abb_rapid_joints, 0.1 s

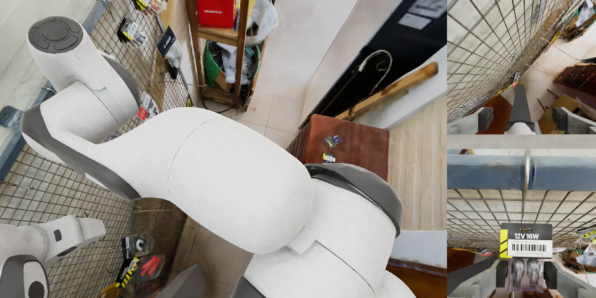R joints 6 11 19 -105 6 133 18, 604 57 580, 23 25 -94, 74 -67 0, 41. L joints 1 -38 -1 -160 -1 119 44, 319 231 492, -5 -1 -100, 4 -100 1, 78. Camera 201 -113 1108, 29 -14 -95, -44 -90 0
T_ROB_R: MoveAbsJ [5.7,10.7,19.3,-104.7,5.9,132.9,18.0], vmax, fine, tool0;
T_ROB_R: g_MoveTo 40.7;
T_ROB_L: MoveAbsJ [0.9,-37.5,-0.8,-159.7,-1.1,119.4,44.0], vmax, fine, tool0;
T_ROB_L: g_MoveTo 78.0;

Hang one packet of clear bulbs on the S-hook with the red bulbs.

T_ROB_R: MoveAbsJ [5.7,10.9,19.2,-104.7,5.1,132.5,17.5], vmax, fine, tool0;
T_ROB_R: g_MoveTo 39.6;
